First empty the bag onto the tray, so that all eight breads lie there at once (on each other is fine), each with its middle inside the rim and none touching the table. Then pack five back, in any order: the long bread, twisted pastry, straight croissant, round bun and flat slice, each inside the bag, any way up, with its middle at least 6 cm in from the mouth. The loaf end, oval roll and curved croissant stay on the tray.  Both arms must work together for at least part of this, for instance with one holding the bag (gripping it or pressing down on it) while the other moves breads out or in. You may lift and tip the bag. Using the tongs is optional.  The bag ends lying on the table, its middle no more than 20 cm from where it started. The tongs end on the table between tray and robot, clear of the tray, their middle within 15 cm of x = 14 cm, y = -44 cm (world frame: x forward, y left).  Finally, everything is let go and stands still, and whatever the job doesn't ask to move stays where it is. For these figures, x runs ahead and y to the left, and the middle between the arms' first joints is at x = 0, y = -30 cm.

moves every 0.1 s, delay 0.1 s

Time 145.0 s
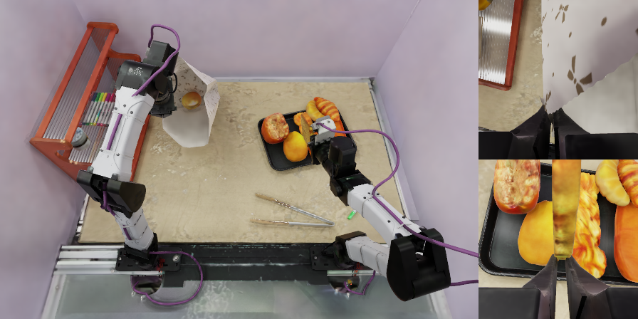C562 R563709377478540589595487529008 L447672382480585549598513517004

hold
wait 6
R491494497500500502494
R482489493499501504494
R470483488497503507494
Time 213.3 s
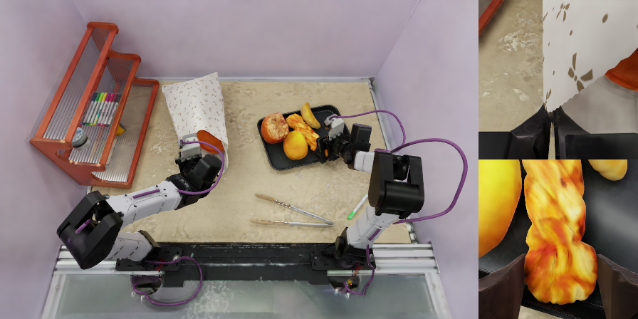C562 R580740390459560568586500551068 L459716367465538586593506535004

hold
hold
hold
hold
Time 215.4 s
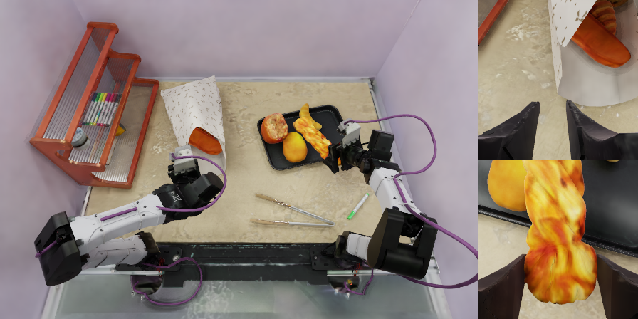C562 R581717368460560570587500549068 L458702351475537589596496528031

R472492460 L459496480486516506506
R471498462 L459499480485519507500
R483503472497503501490 L475505484486518508500
R482507476497504500490 L479506484485521508505
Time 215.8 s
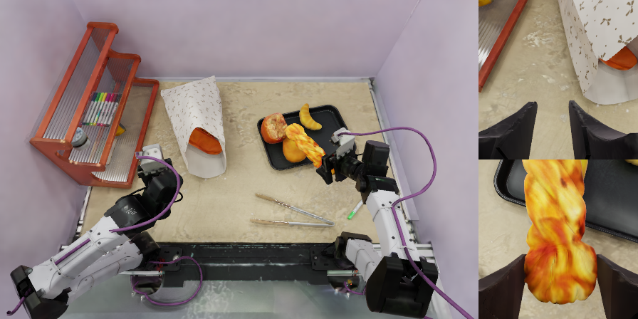C562 R571712357456557569584500554068 L442695347481539590597492523036

R479511477496505499490 L481506484484524507505
R470513473496504498490 L473497482485525503500
R480509481498506499490 L486493485490523501500
R485509485499509499490 L510492490494526500500
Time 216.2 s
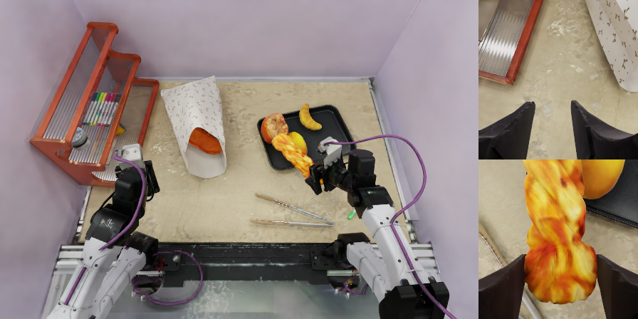C562 R559714349453560565582501558068 L427696342480550584597499523041

R485511486499511498490 L529496496497527500500
R475512482499509498490 L524496497498520499500
R482507487500508499490 L516493499500513499500
R486506491501511499490 L512492499501510499500
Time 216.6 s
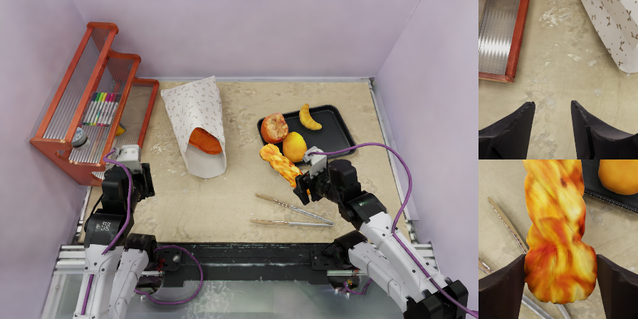C562 R549716341453563562580502560068 L432697341495554584600500506041

R487507492502513500490 L510491500501508499500
R476508486503511500490 L508491500502506499500
R482507491503510500490 L505493501501504499500
R484504496505513501490 L502497500
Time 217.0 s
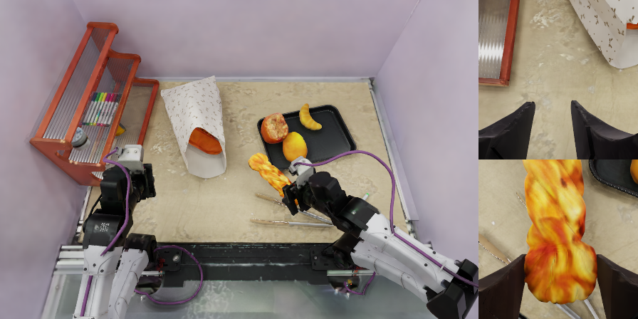C562 R541718333454565561580501560068 L434695341501552585600500500041

R482503498506514503490 L500500500
R472500492508512504490
R477497497508510505490 L498501501
R477495499509512507490 L498501501
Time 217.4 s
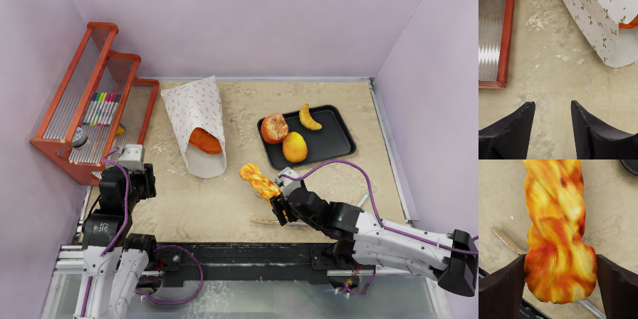C562 R533722326458567561581497559068 L435695341502552585600499498041

R474491500510513509490 L498501501
R464489494511511511490
R469487497510509510490
R468484499510511512490
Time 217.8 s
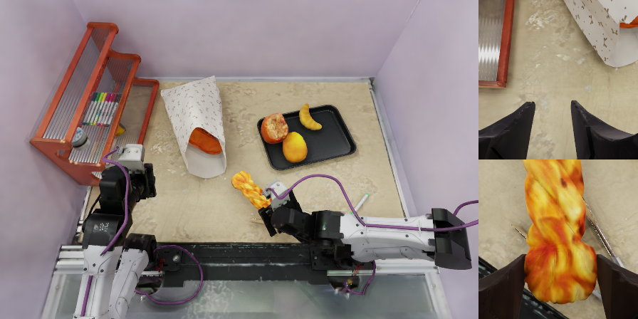C562 R526726321460566564581494558068 L435695341502553585600499498041

R466481498511511514490
R460483493511510513490
R467485495510508512490
R472485499509509512490
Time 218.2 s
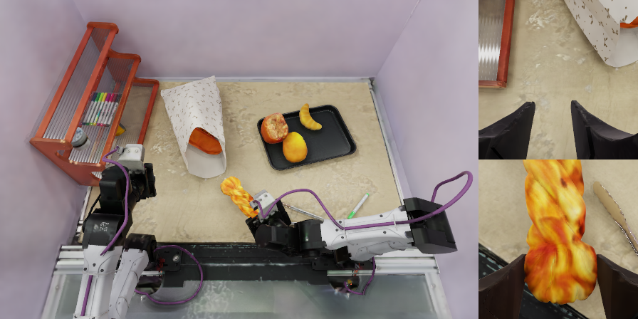C562 R516727315459561568582493556068 L435695341502553585600499498041

R477483502509509512490
R476484501508508511490
R478485501508507510490
R482485503507507509490
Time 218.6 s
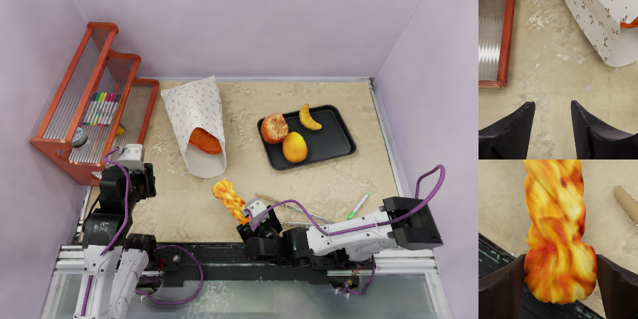C562 R510726313458557570584495554068 L435695341502553585600499498041

R486486504507507509490
R487486505507507508490
R489486505507506508490
R488486505507506507490
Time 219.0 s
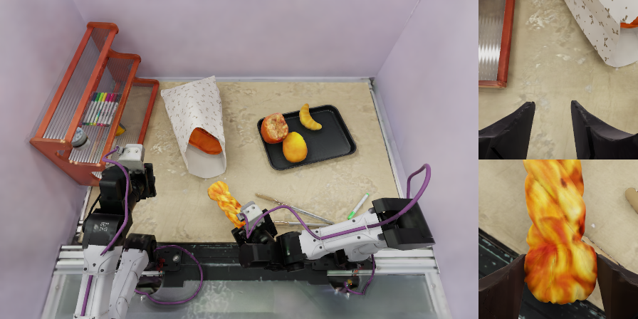C562 R507727311458555572584496553068 L434695341502553585600499498041

R489486505506506507490
R490486506506506507490
R494487507506505506490
R497488509506505506490
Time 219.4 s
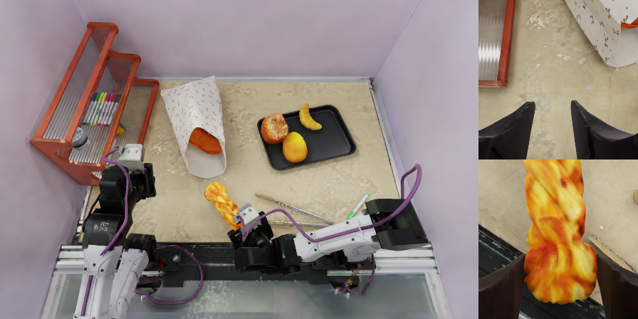C562 R505726310457554572585497553068 L434695341502553585600499498041

R498488509506505505490
R498488509506505505490
R498488509506505505490
R498489508505504505490
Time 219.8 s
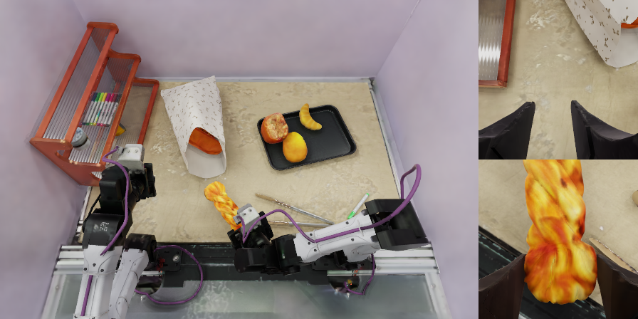C562 R505725310458553574586497552068 L434695341502553585600499498041

R498491506504503504490
R499494504503502503490
R500496502
R501498501
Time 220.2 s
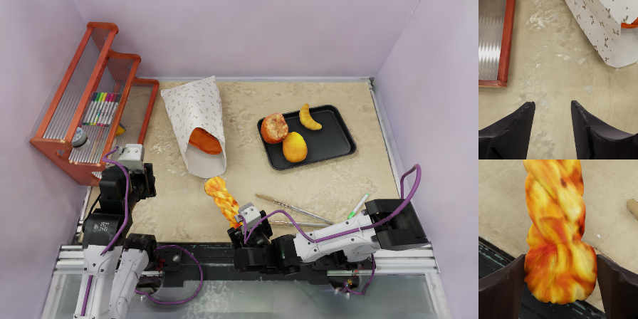C562 R504723312458548577587498549068 L434695341502553585600499498041

hold
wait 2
R497502505499501499490
R494503509499502499490
R485505521499505500490
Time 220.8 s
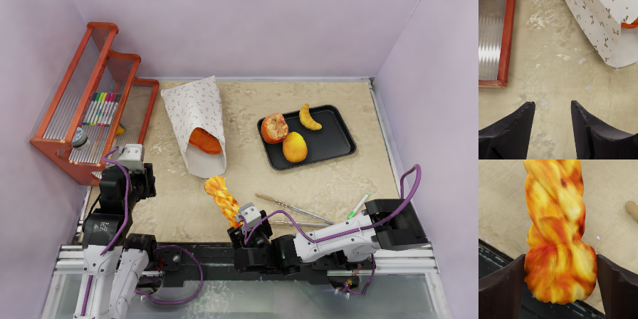C562 R504723312458547577587499548068 L434695341502553585600499498041

R476507531498508500490
R477508529498507500490
R474508529498506500490
R473508528498505501490
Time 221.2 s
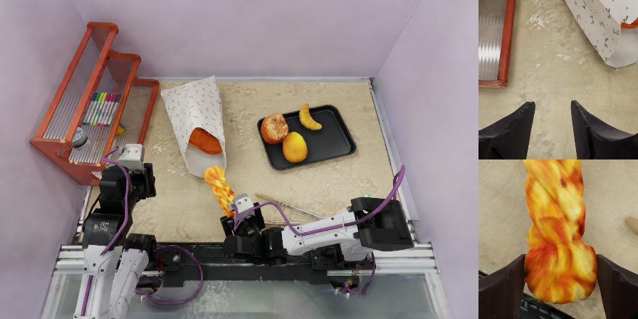C562 R498724321466546582592500539068 L434695341502553585600499498041

R475508525497504500490
R475509531497505500490
R476509533497504500490
R478509528497503500490
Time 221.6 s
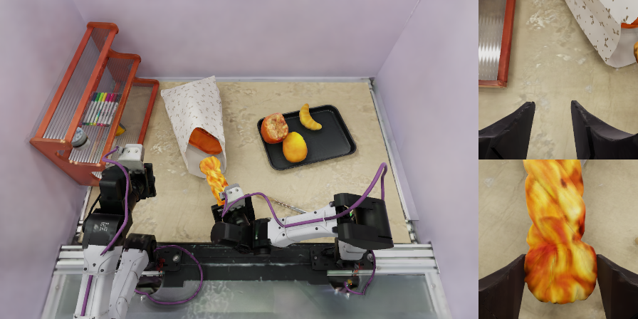C562 R491725330472546584595501531068 L434695341502553585600499498041

R479510531497502499490
R480509533497501499490
R482508528497500499490
R483508533497501499490
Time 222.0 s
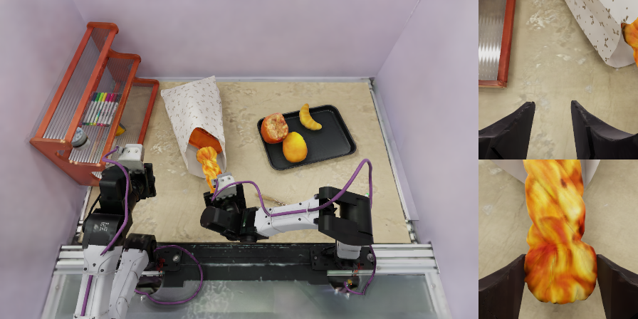C562 R486726341476546586597502525068 L434695341502553585600499498041

R482509535497500498490
R483508529497499498490
R484509533497499498490
R486509531497499498490
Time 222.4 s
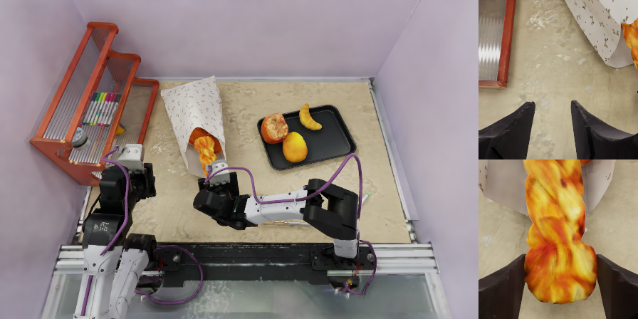C562 R483727350480546586598502522068 L434695341502553585600499498041

R485508527497498499490
R487509527498498499490
R490509523498498499490
R489509521498497499490
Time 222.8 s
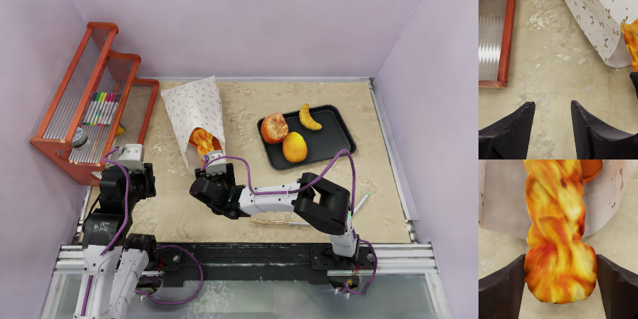C562 R480727358482547587598502520068 L434695341502553585600499498041

R490509517497497499490
R492508515497497499490
R493508513497497499490
R493509513497496499490
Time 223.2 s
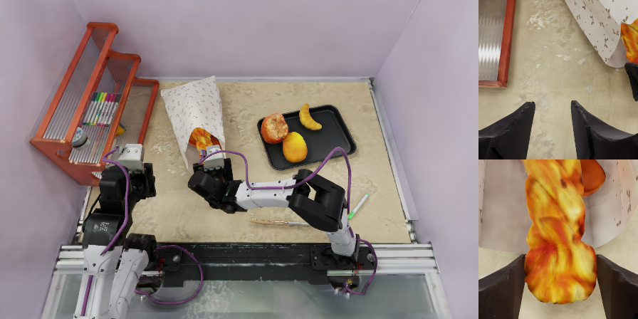C562 R478727362482547587598502519068 L434695341502553585600499498041

R494510513497496499490
R494510514498497499490
R493509513498497500490
R493507510498497500514
